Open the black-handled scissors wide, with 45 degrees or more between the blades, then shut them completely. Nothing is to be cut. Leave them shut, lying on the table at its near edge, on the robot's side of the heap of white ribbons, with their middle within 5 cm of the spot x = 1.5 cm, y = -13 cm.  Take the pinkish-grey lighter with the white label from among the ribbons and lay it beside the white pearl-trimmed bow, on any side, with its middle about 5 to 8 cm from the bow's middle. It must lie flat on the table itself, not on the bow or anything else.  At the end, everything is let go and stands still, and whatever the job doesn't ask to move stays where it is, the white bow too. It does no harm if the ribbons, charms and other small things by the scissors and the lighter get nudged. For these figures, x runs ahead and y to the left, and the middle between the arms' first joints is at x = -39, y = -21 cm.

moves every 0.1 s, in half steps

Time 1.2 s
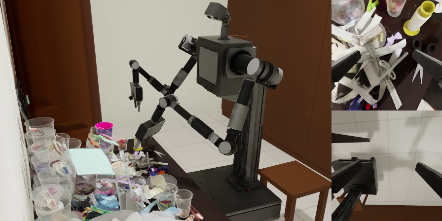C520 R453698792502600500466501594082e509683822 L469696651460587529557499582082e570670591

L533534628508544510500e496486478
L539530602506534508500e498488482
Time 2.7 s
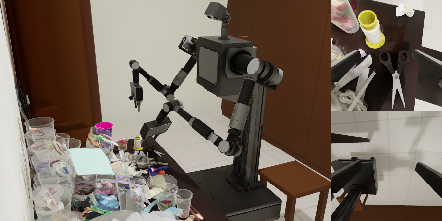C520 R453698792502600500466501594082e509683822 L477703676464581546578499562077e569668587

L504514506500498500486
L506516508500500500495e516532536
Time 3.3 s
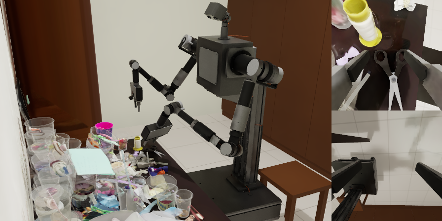C520 R453698792502600500466501594082e509683822 L478707678465582546578499562054e573673593

L502510504e518524532
L502508508
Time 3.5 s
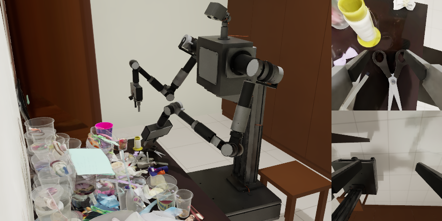C520 R453698792502600500466501594082e509683822 L478708679465582546578499562054e574676597

L502508506
L504508504
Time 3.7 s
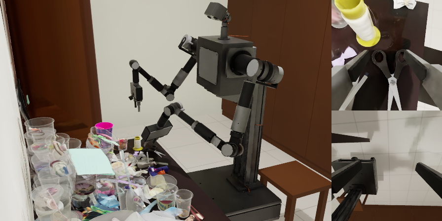C520 R453698792502600500466501594082e509683822 L478709679465582545578499562053e575676598

L504506502500498500485e514516522
L502506502500498500485e514518526
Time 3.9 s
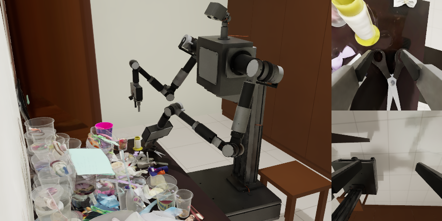C520 R453698792502600500466501594082e509683822 L479709679464582545578499563042e576678600

L502506506502500500495
L502504504
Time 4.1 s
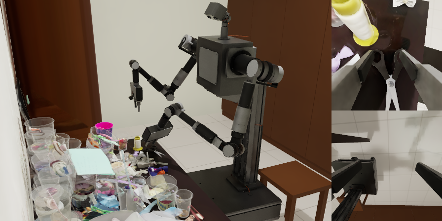C520 R453698792502600500466501594082e509683822 L479710680465582545578499562040e577679601

L500504502
L500504502e506510516
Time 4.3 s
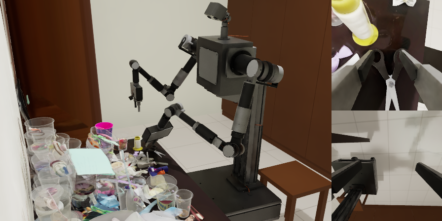C520 R453698792502600500466501594082e509683822 L479710680465582545578499562039e577679602

L502504502e508510520
L502504504
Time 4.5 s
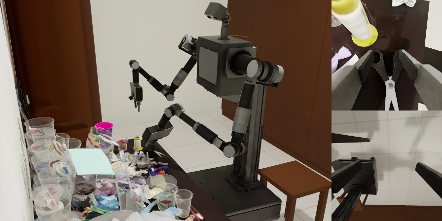C520 R453698792502600500466501594082e509683822 L479711680464582546578499562039e578680603

L502504502
L502504502
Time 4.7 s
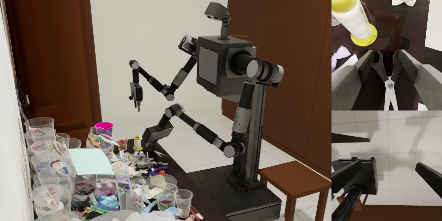C520 R453698792502600500466501594082e509683822 L479711680465582546578499563039e578681604

L500506502
L500504502
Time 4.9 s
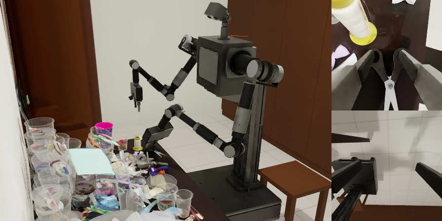C520 R453698792502600500466501594082e509683822 L479712680465582545578499563039e579681604

L502504502e506508516
L502504502e508508518
